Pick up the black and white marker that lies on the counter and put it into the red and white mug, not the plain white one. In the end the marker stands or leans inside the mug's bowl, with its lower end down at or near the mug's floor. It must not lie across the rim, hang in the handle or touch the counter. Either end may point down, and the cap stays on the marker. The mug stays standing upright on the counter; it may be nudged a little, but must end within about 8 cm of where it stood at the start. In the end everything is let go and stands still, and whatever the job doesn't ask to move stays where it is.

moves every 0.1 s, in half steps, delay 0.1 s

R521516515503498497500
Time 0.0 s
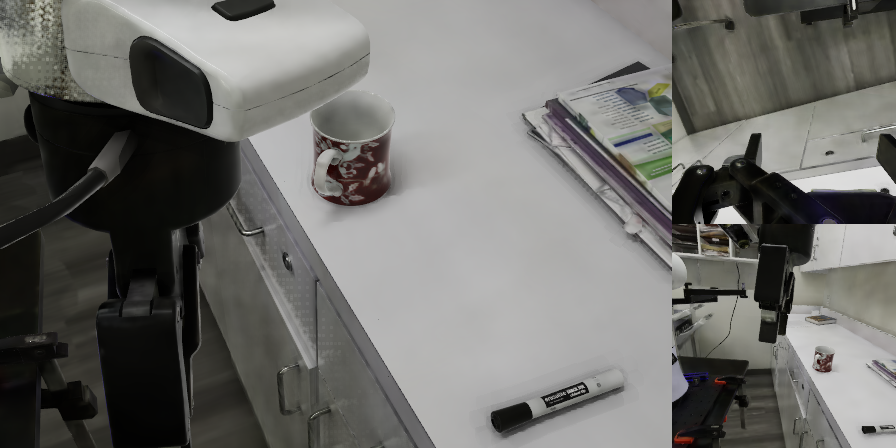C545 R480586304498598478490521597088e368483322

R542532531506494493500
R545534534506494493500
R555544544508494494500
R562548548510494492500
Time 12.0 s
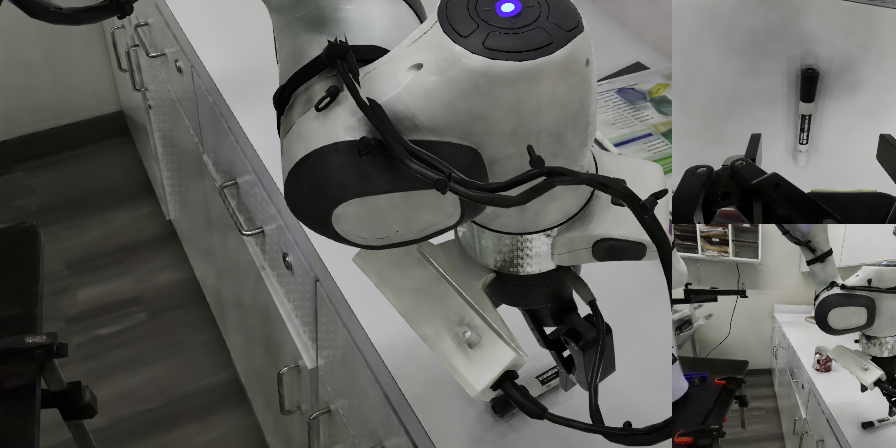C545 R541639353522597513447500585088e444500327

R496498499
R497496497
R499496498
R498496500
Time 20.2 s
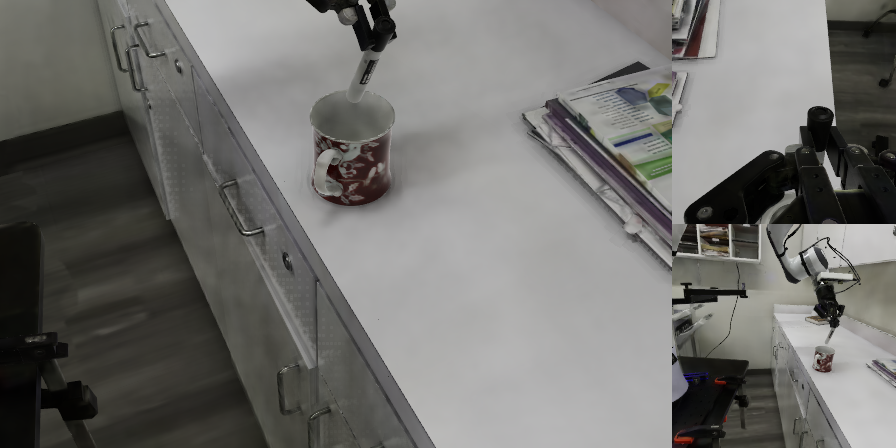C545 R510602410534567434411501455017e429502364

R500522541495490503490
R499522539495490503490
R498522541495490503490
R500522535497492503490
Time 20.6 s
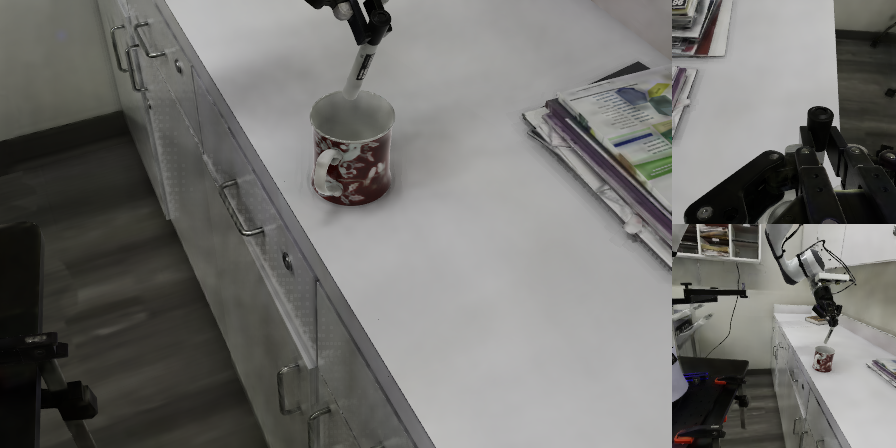C545 R509602413539565434413501450017e429503366

R503522530
R504522526
R505522522
R505522522
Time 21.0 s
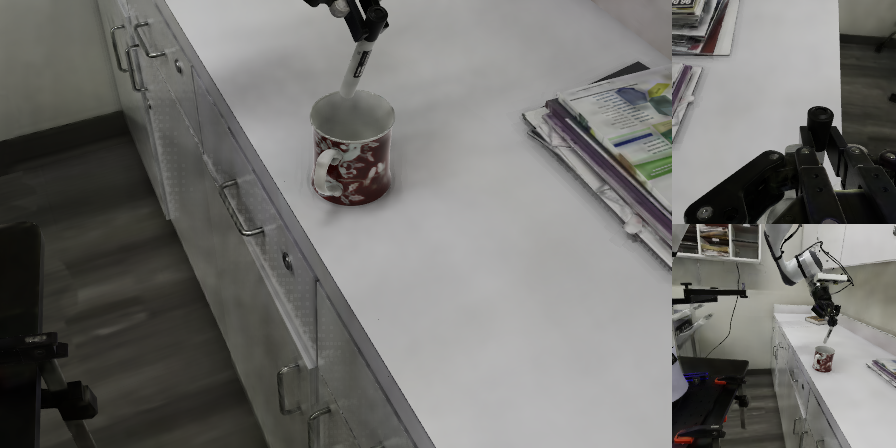C545 R509602414540564434414501448017e428503367

R505522522
R505520520
R505514514
R504508507
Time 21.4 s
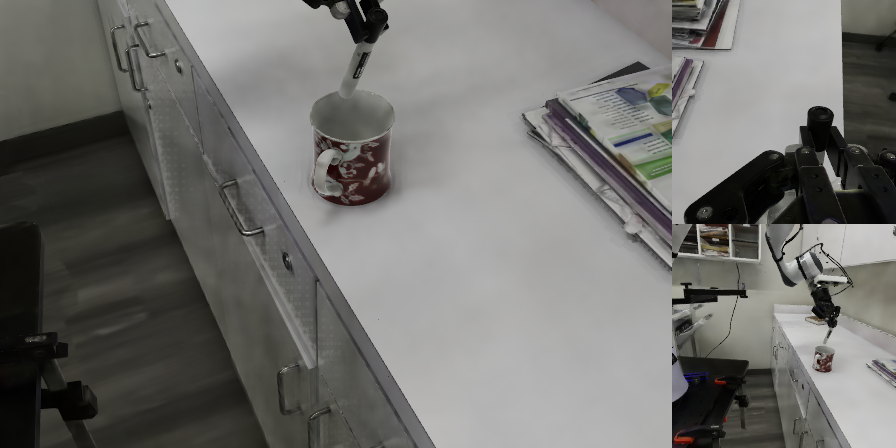C545 R509604416540564435415500448017e430505368

hold
hold
R499496498
R497496497
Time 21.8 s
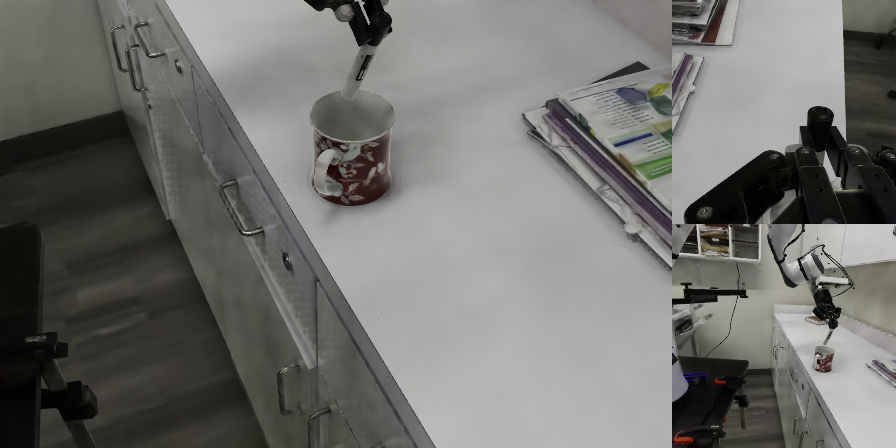C545 R510605417539565435415499448017e431507368

R497498497
R497498497
R497498497
R497498497
R497498497
R497498495
R496528499
R493556502
R493566504
R495584511
R498588518
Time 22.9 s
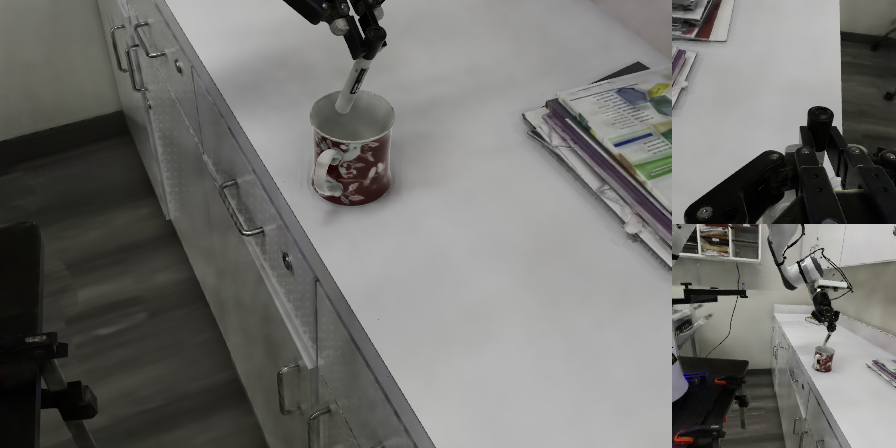C545 R508609416538564433415497448017e432508369

R499586520505500495490
R504570519505502495490
R505560520505502495490
R507550520505502495490
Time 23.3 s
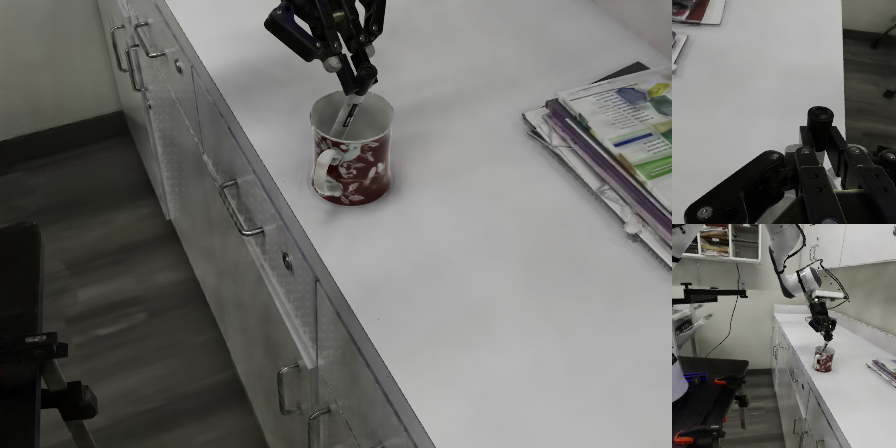C545 R507619416538564433415496448017e434512372

R511544521508500494490
R511540521508500494490
R511538521505502495490
R512536519505502495490
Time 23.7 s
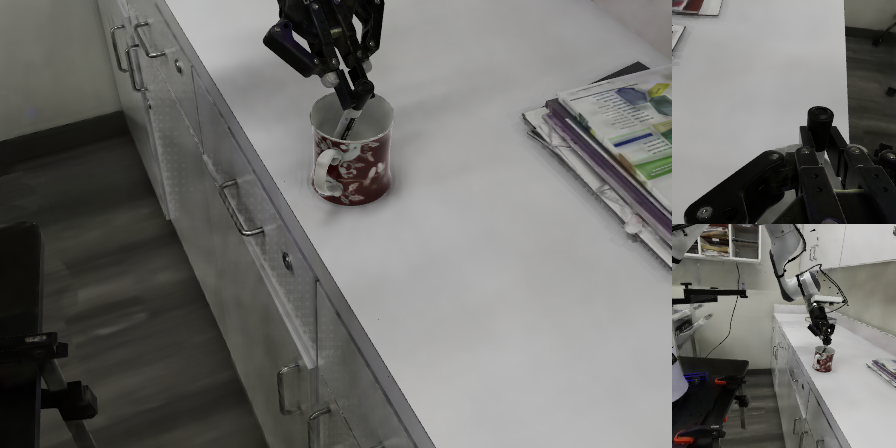C545 R506624417538564433415496448017e435514373

R511536521505502495490
R512536519505502495490
R512532519505500495490
R512526519506500493490
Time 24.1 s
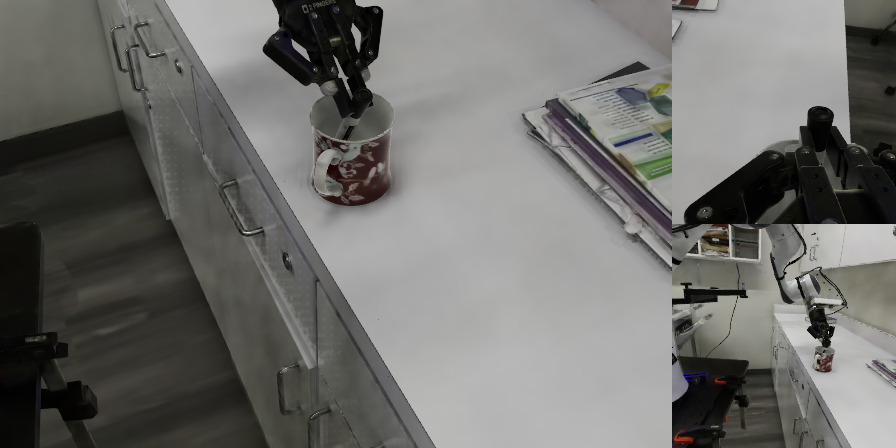C545 R506626417538564433415496448017e436516374

R512520517506500493490
R512518517507502496490
R512518517507502496490
R512518517507502496490
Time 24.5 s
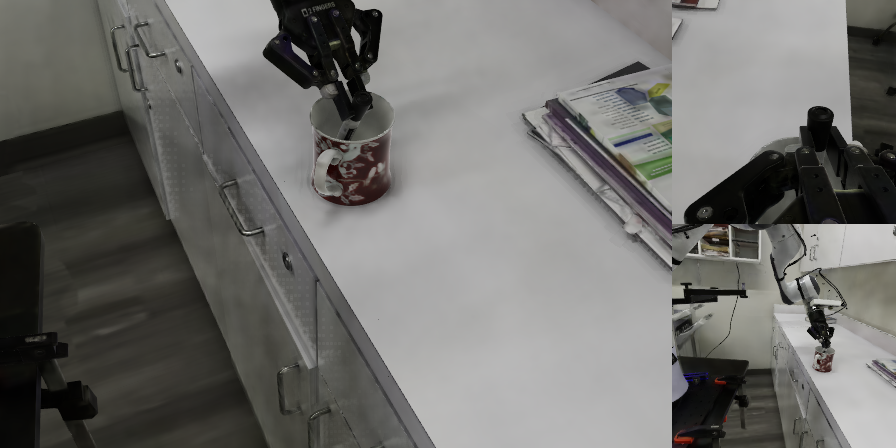C545 R506627418539563433415497448017e436516375

R509516513505502497490
R504512509
R501506506
hold
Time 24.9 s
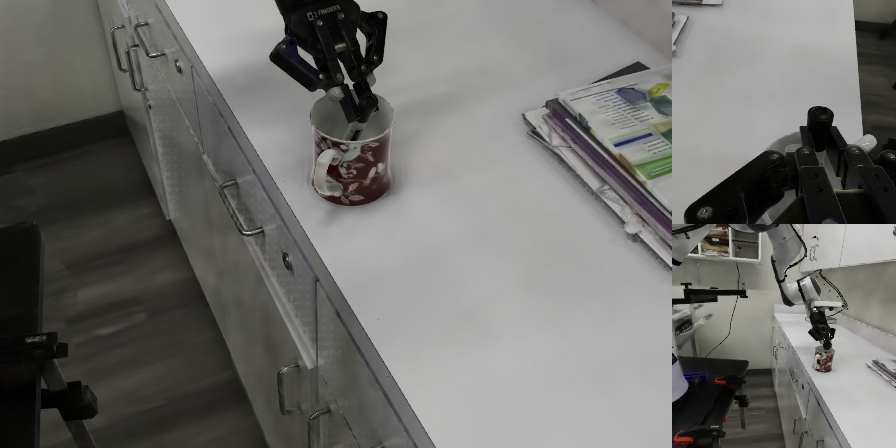C545 R508629419539564434415499448017e436518376

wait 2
R497498497
R497500497
R497500497
R497500497
R497500497
R497500497
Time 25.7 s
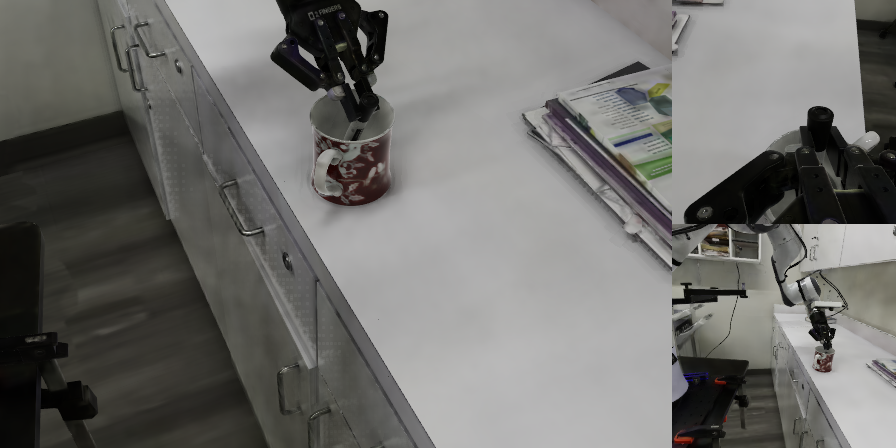C545 R508629420539564434414500448017e436518376

hold
hold
hold
R498496500500500500540
R498494501500500500540
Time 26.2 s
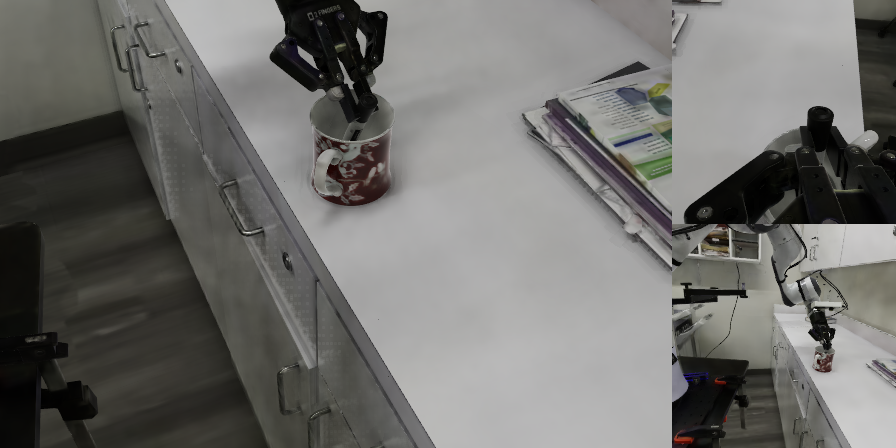C545 R508630420539565434414500449017e436518376

R487462520500500500540
R477428538500498500540
R470388546498498500540
R464358547496498501540
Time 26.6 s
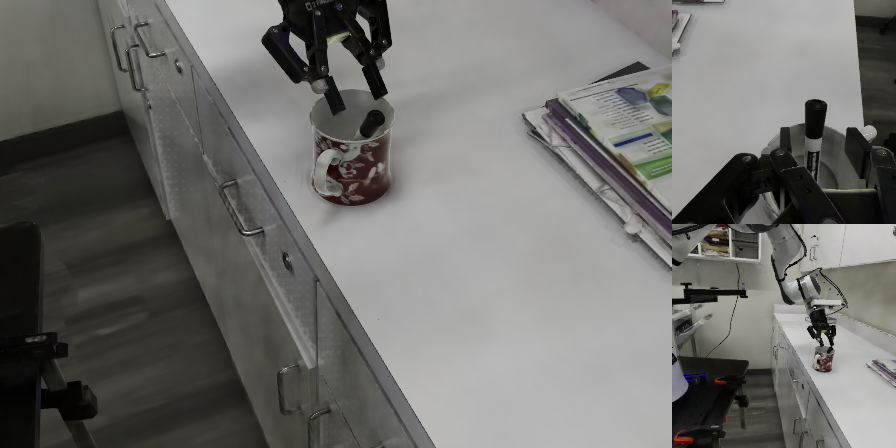C545 R506624424539565435414501449056e434516376

R472386530496500501532
R483426512496500501522
R493468496495500503512
R497490489495500503500
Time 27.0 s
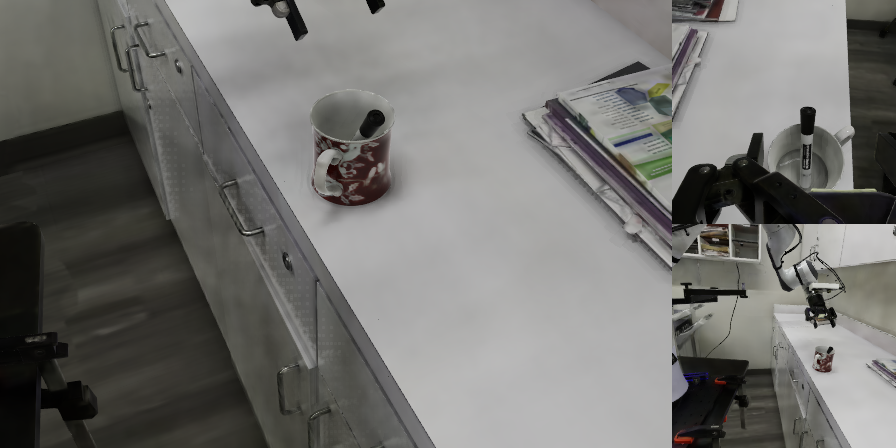C545 R503611429540565436414502448087e430513376

R497496489495500505500
R497496489495500503500
R498498491
R497498495
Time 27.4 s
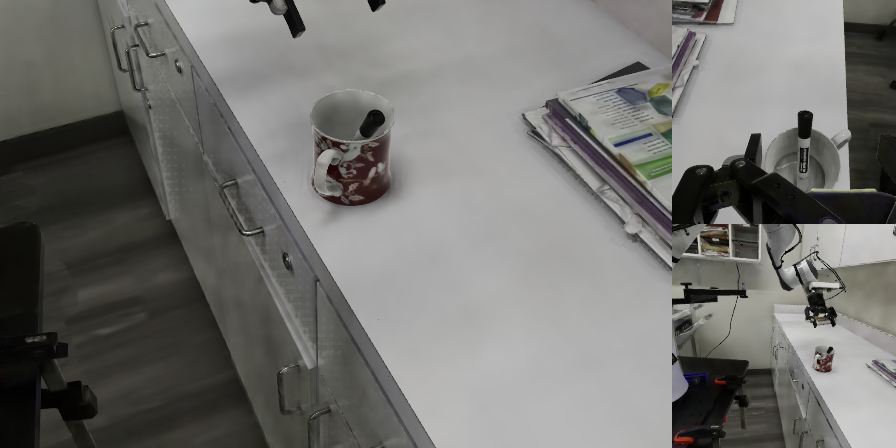C545 R503610428540565435414501448088e430512376

hold
hold
hold
hold
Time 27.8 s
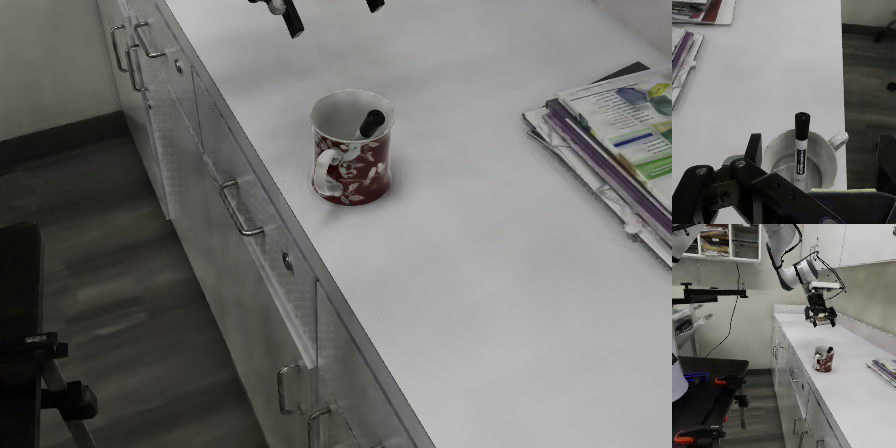C545 R503610428539564434414500448088e430512375

hold
hold
hold
hold
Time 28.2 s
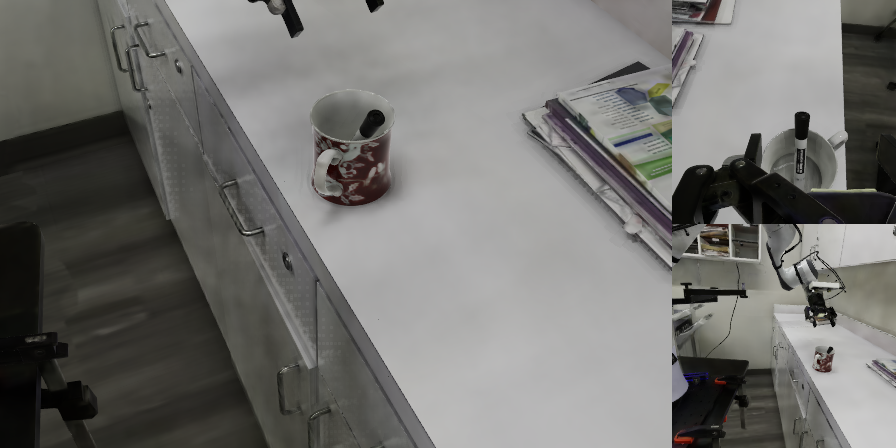C545 R503610428539565434414500448088e430512375

hold
hold
hold
hold
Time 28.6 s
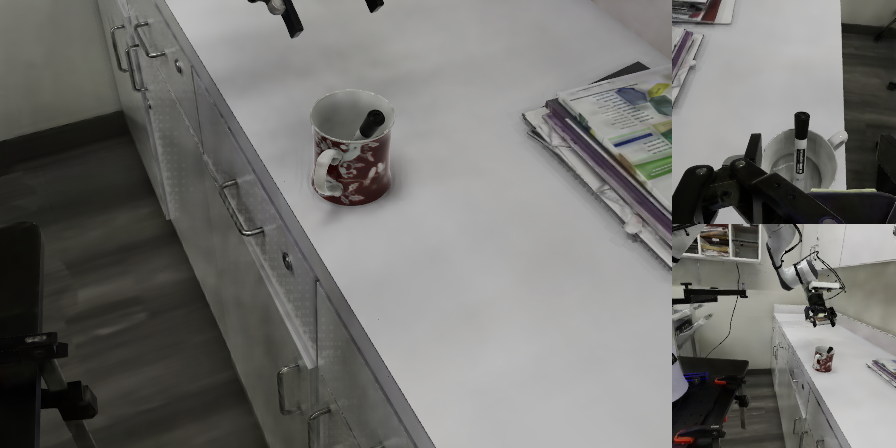C545 R503610428539565434414500448088e430512375

hold
hold
hold
hold
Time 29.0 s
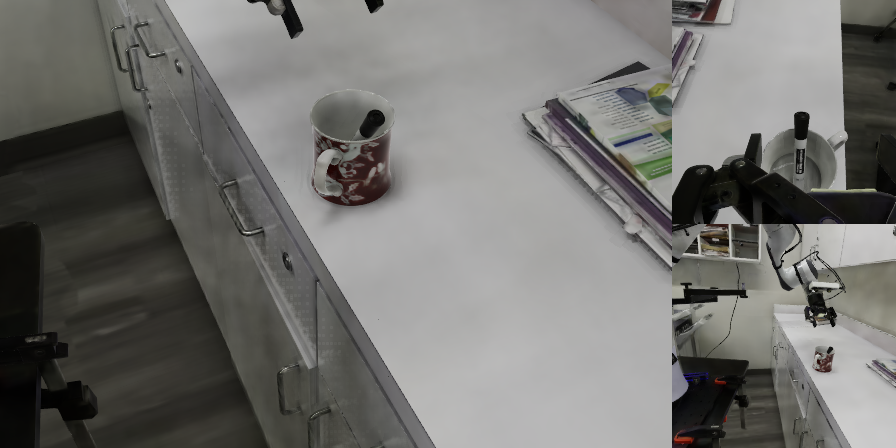C545 R503610428539565434414499448088e430512375

done
